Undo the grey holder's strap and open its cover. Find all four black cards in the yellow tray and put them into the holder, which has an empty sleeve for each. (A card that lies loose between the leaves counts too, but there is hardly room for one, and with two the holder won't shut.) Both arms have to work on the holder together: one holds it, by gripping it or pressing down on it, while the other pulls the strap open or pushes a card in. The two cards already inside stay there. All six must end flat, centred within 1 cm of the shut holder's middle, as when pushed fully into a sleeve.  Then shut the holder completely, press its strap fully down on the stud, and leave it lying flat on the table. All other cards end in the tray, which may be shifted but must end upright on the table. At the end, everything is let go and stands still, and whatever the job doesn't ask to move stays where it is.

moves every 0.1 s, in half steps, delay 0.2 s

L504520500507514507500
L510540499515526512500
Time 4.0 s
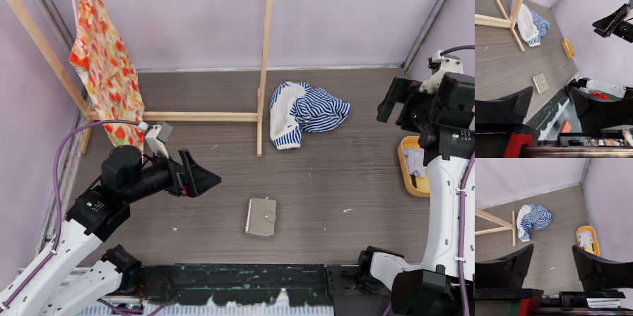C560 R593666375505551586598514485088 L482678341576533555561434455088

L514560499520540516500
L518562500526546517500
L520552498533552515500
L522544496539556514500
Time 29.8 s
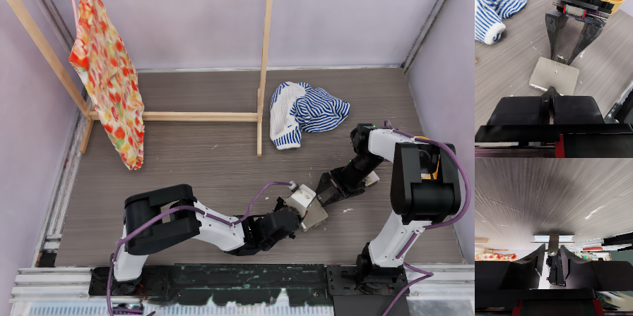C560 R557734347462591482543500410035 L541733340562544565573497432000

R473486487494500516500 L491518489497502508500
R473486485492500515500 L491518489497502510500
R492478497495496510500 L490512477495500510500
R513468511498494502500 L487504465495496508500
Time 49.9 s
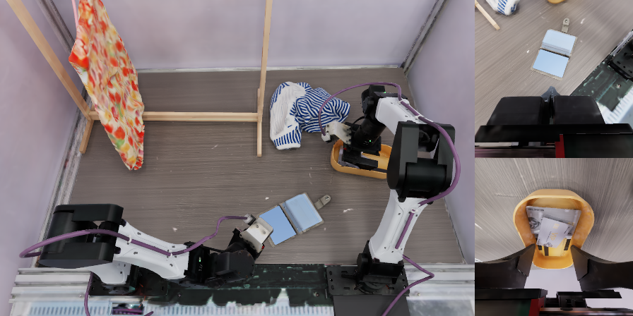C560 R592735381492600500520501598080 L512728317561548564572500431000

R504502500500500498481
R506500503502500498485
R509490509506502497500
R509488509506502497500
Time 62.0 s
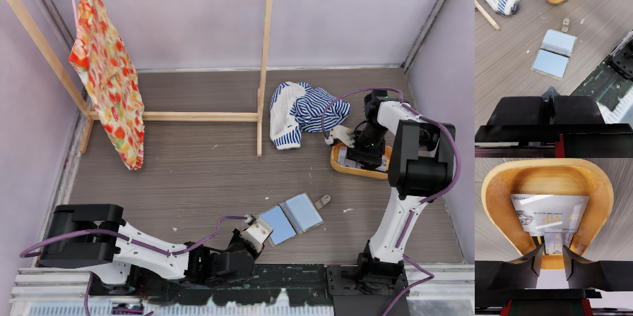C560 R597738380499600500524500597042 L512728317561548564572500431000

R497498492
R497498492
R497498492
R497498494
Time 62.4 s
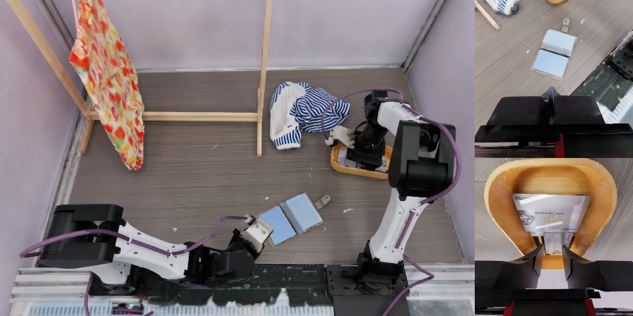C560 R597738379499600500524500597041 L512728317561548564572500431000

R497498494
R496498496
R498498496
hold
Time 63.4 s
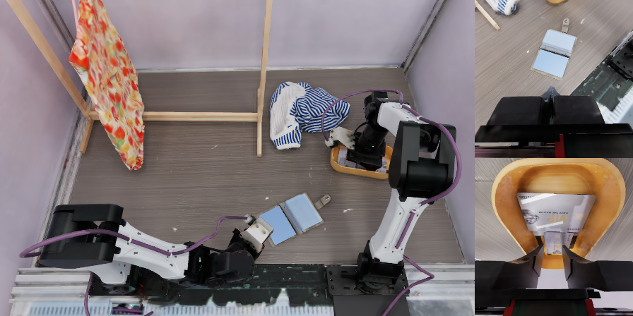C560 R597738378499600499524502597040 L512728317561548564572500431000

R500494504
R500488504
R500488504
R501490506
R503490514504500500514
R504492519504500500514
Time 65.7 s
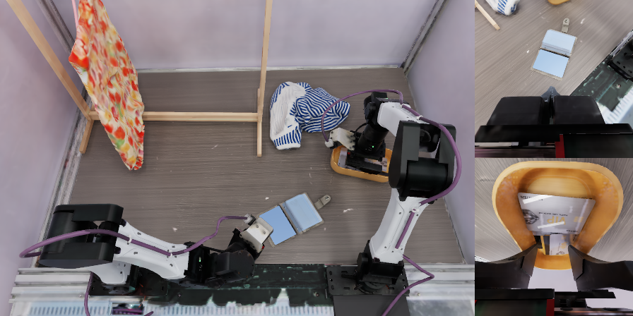C560 R597738377498600496524504597069 L512728317561548564572500431000

R505510513
R503510508
R501508506
R502508504
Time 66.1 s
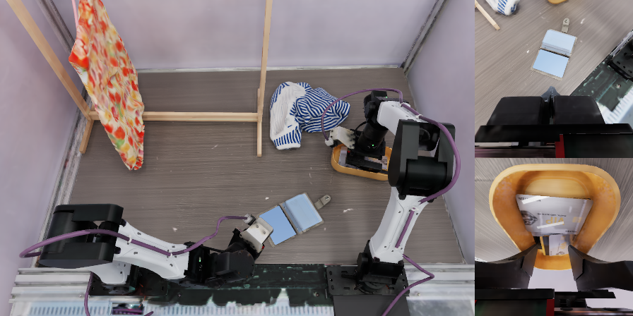C560 R597738379499600498524503597069 L512728317561548564572500431000

R502508502
R502508502
R502508502
R500508502
R500508502
R500508502
R500508502
R500508502
R500508502
R500494502
R500482502
R500470502
R500458498
R499458494
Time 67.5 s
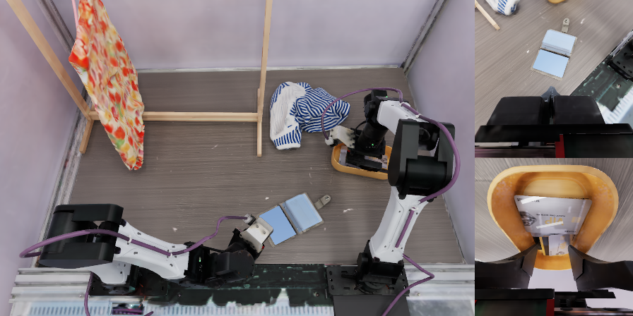C560 R598738380499600498524502597069 L512728317561548564572500431000

R499462492
R499468488
R499470488
R499470488
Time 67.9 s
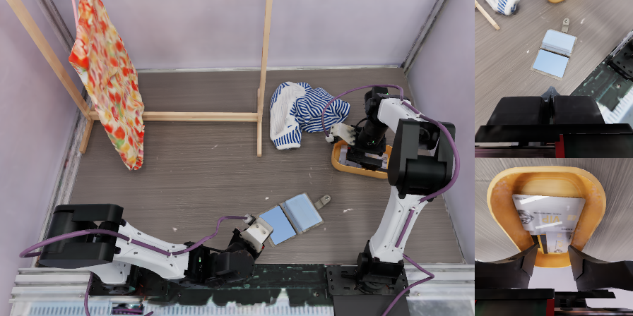C560 R598737381499600500524501597069 L512728317561548564572500431000

R499472488
R499472490
R499476492
R498478498
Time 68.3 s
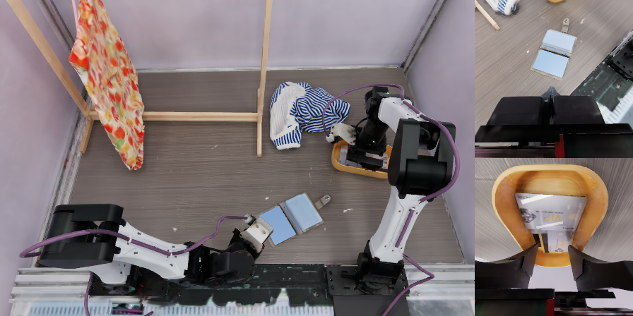C560 R598736380499600498524502597069 L512728317561548564572500431000

R500484502
R500494502
hold
R500506500
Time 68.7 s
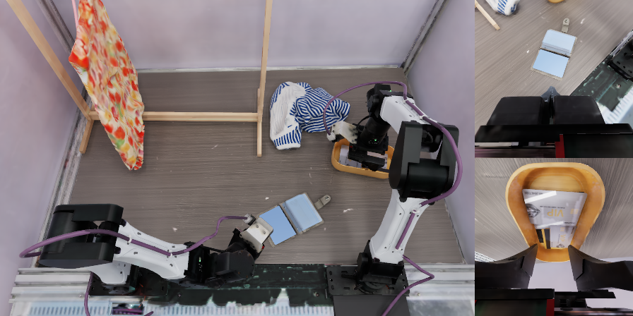C560 R598733380499600499524502597069 L512728317561548564572500431000

R500506500
R500506500
R500506500
R500506500
R500506500
R500504500
R500504498
R502508502498502502481
R505512507498502502481
R507516511498504502466
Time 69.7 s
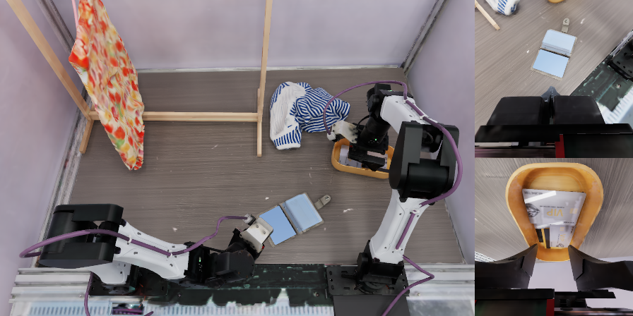C560 R598733380498600499524501597064 L512728317561548564572500431000

R509520515498504500479
R508522519498504500466
R508522523498504500479
R508516521500504500485
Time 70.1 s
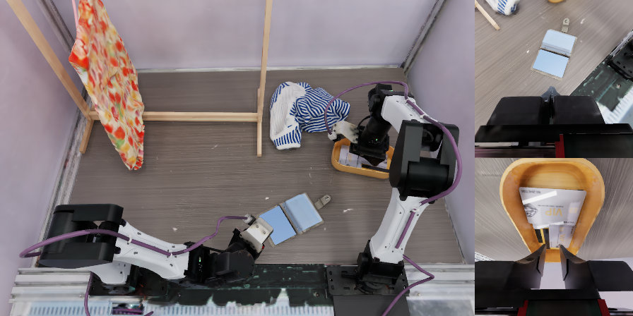C560 R598734380498600498525503597028 L512728317561548564572500431000

R506512517
R505508511
R503506508
R501506510
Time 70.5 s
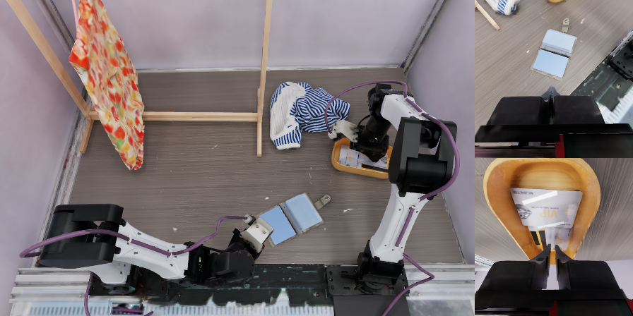C560 R599735382498600497526503597010 L512728317561548564572500431000

R501512510
R501516508
R502520504
R502520502
R500516500
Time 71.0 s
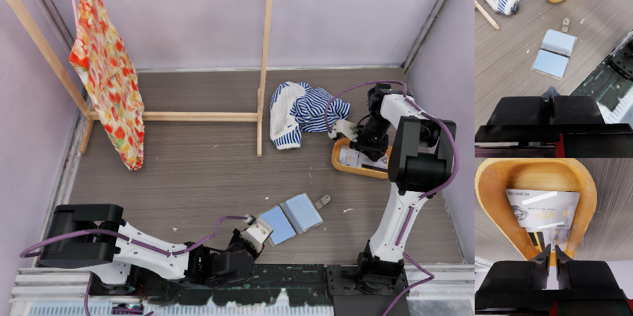C560 R599736383498600498526503597010 L512728317561548564572500431000

R500516496
R499514494
R499512492
R499512490
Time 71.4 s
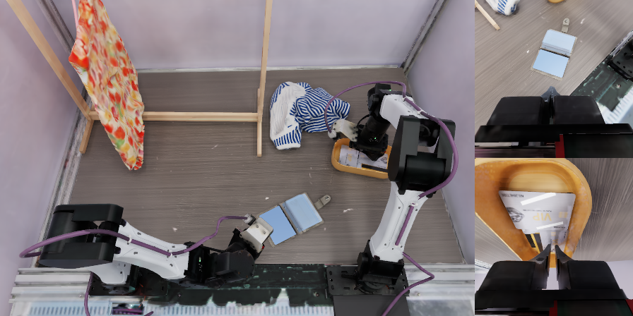C560 R600737384498600499526501597010 L512728317561548564572500431000

R499512490
R499512490
R499510490
R499508490
R499506492
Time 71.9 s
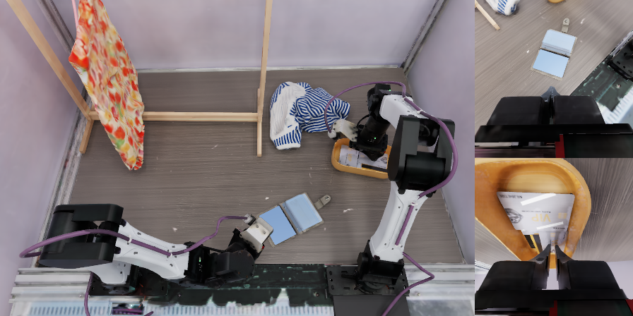C560 R600738384498600499527502596010 L512728317561548564572500431000

R499504492
R499504492
R499504492
R499504492
R499504492
R499504492
R499504494
R499504494
R499504494
R499502494
R499502494
R499502494
R500502496
R500504496
R498502496
R498502496
R498502496
R499502492
R497502486
R498502482
R496504478
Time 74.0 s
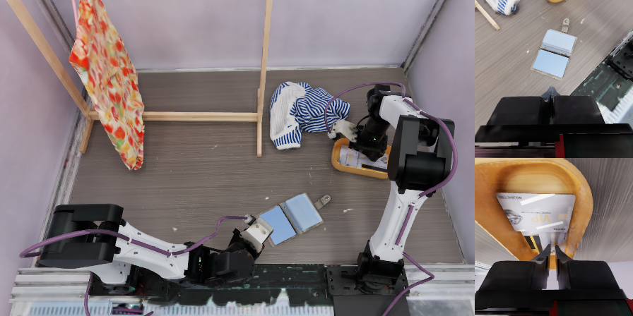C560 R600738384498600499527501596010 L512728317561548564572500431000

R495504471
R495504467492500501500
R495504469492500501500
R495504473492500501500
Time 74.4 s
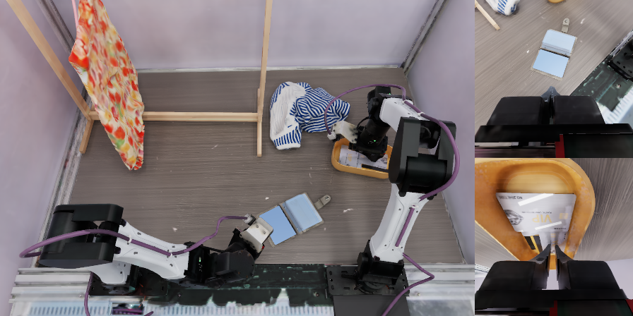C560 R600738383499600502527498596010 L512728317561548564572500431000

R494504477492500501500
R494504477490500503500
R494504477490500503500
R494502477490500503500
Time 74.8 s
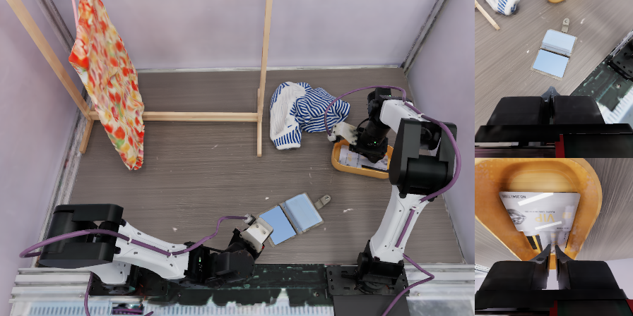C560 R600738383499600503527498596010 L512728317561548564572500431000

R494502477490500503500
R494504479490500503500
R494502479492500501500
R496502481492500501500
R495502485494498501500
R497502488
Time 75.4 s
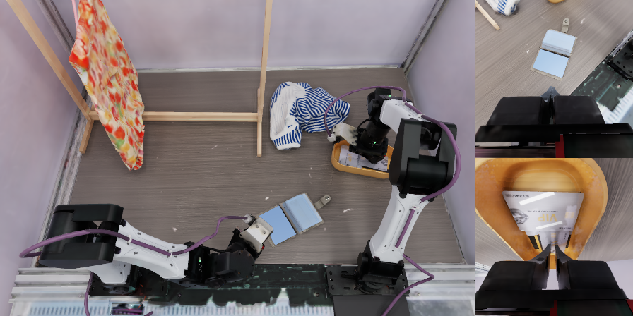C560 R599738381499600501527500596010 L512728317561548564572500431000

R497502492
R497502494
R497502494
R497502494
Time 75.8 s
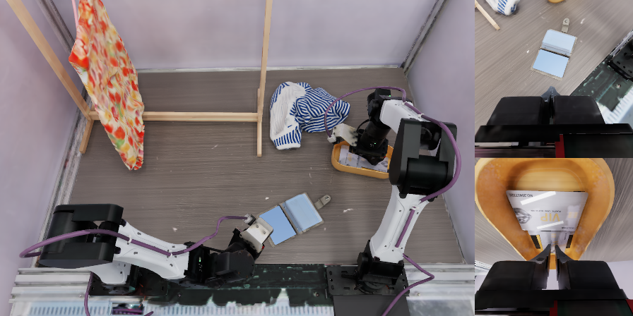C560 R599738380499600499527501596010 L512728317561548564572500431000

R497502494
R497502494
R497502494
R497502494
R497502494
R497502494
R497502494
R497486494
R497470494
R496472496
R499472506
R502474522510498499500
R505474535514500497500
R506474541518498498500
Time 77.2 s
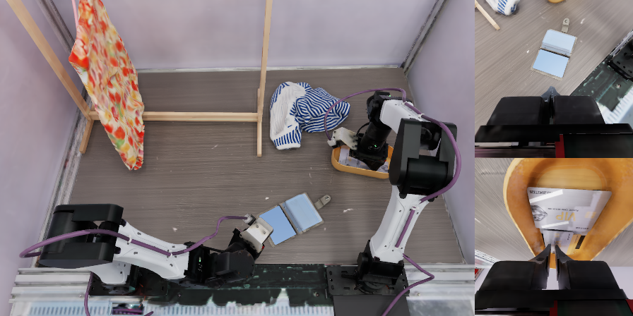C560 R598738375497600491527509596010 L512728317561548564572500431000

R506474543519498496500
R506474543519498496500
R508476543519498496500
R506476541519498496500
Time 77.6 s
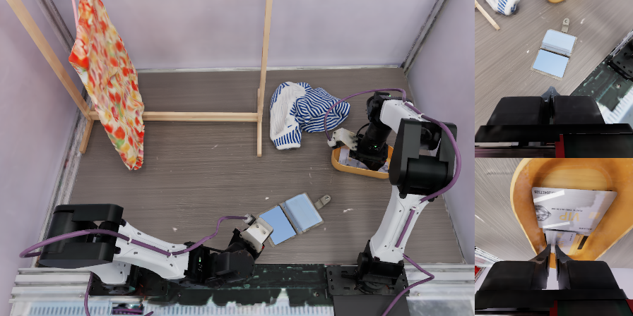C560 R598738374496599490527511596010 L512728317561548564572500431000

R505480531514498497500
R504486519508500497500
R501494508
hold
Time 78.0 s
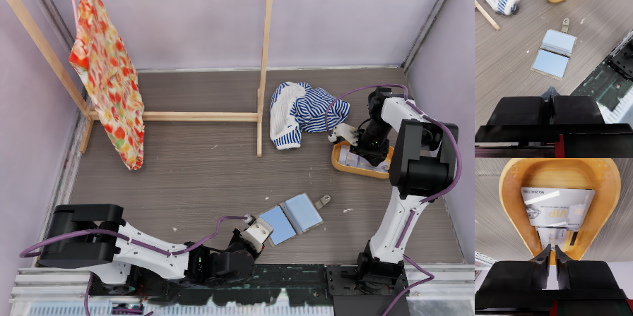C560 R599735379497600496527504596010 L512728317561548564572500431000

R500504496
R503504494
R503504494
R501504494
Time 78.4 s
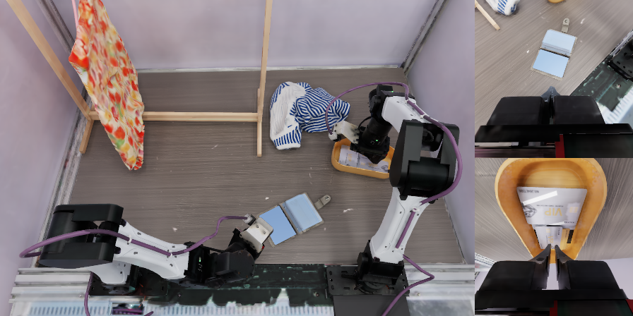C560 R599734380498600498527502596010 L512728317561548564572500431000

R501504494
R498504496
R498504496
R498504496
R501504494
R499510494
R497516492
R495522489
R495526487
R497524486
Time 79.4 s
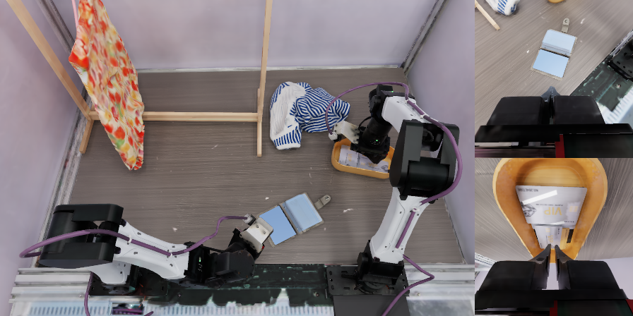C560 R599735380498600499527502596010 L512728317561548564572500431000

R497518490
R497520492
R497524490
R497524490
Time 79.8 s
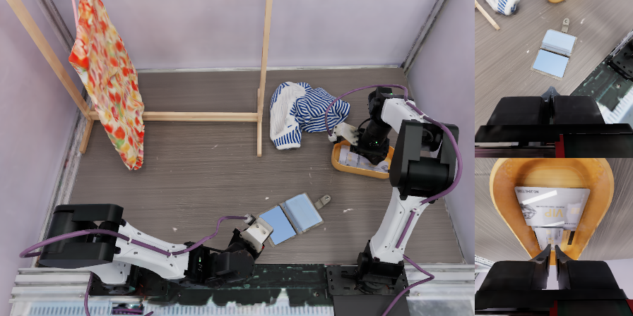C560 R599736379498600499527502596010 L512728317561548564572500431000

R497522488
R497520488
R497520488
R495520485
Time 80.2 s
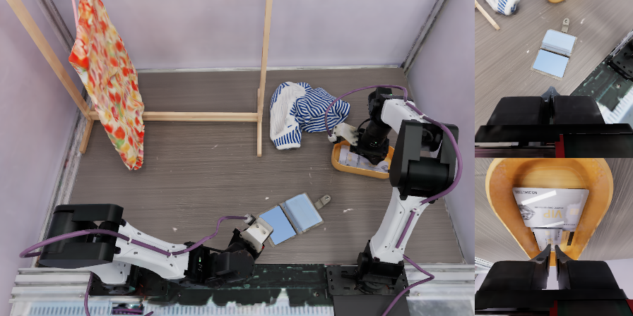C560 R599736380499600500527501596010 L512728317561548564572500431000

R495520485
R497518488
R497512492
R498508498
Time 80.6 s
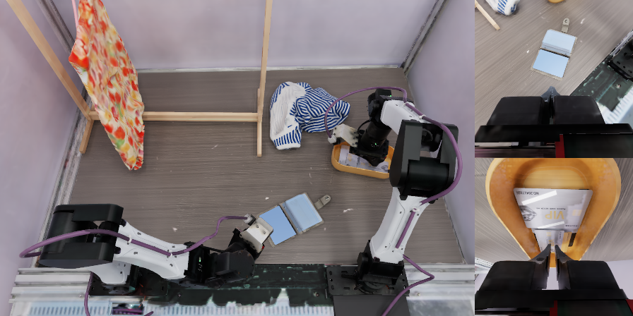C560 R599737379498600499527502596010 L512728317561548564572500431000

R498506498
R498504498
R498504498
R498504498
R498504498
R498504498
R498504498
R498504498
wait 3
R500502502
R501502506
R501502510
R503502514
R504502519
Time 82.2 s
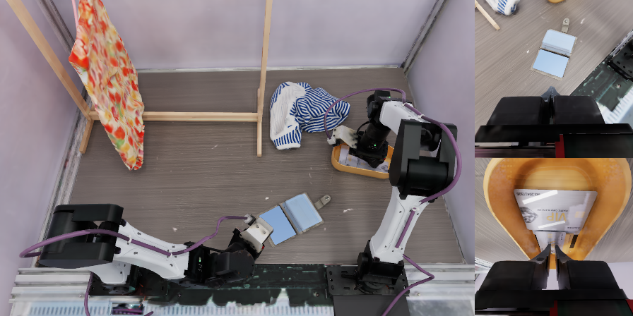C560 R599738378499600498528503596010 L512728317561548564572500431000

R504502522
R504502520
R504502520
R504502520506498501500
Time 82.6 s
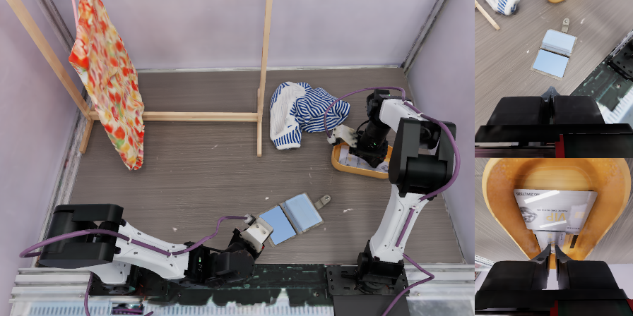C560 R599738379498600495528506596009 L512728317561548564572500431000

R504502520506498501500
R504498522508498501500
R506494525510498501500
R506488525510498501500
R505484527512498499500
R505484527512498499500
R505486527512498499500
R505484527512498499500
R505486527512498499500
R505484527512498499500
R505486527512498499500
R505486527512498499500
R505484527512498499500
R505484527512498499500
R505486527512498499500
R505486527512498499500
R505484527512498499500
R505484527512498499500
R504486522512498501500
R504486520510498501500
R502486516510498501500
R503486514510498501500
R501488510508498501500
R501488508508498501500
R500488504508498501500
R500488502506498501500
R500488502506498501500
R500488502506498503500
R500488502
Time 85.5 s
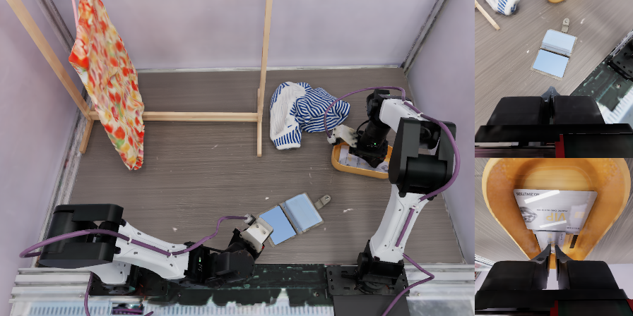C560 R599738379499600495528505596009 L512728317561548564572500431000

R500488502
R500488502
R500488502
R498490502
R498490504
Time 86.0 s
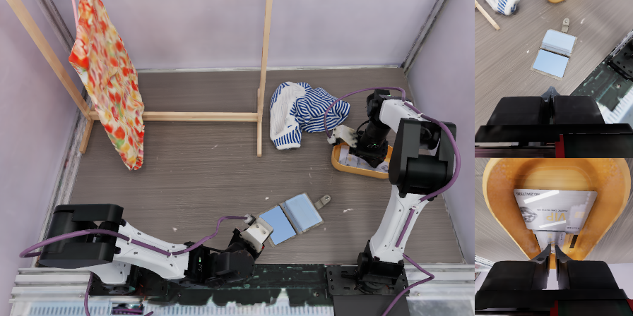C560 R599738379499600496527504596009 L512728317561548564572500431000

R498490504
R498490504
R500490504
R502492504
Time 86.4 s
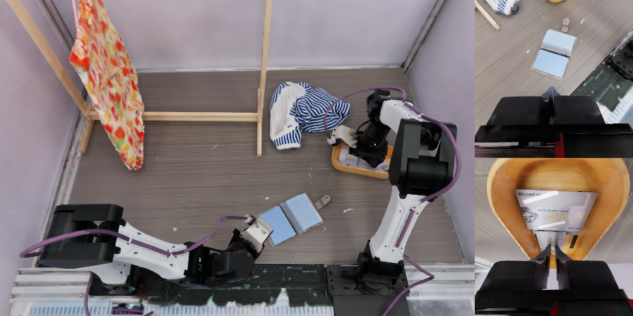C560 R599738379498600497527504596009 L512728317561548564572500431000

R504492504
R506492503
R506494503
R506494503
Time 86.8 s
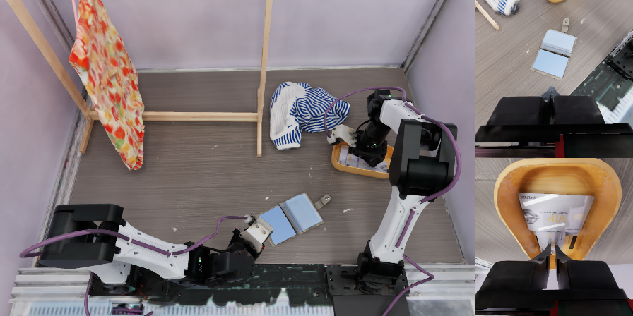C560 R598738379496600498526503596009 L512728317561548564572500431000

R506496503
R506498501
R506498501
R506498501
R504498502
